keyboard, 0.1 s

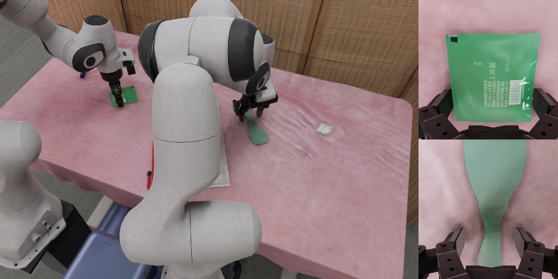R 147 926 805, 0 100 -1, -95 0 -33, 55. L -339 937 906, -1 100 0, 33 0 -94, 85. Camera 943, 0 80 60, 100 0 0

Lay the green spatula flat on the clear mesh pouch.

R> x40 L> f1 w1 x17
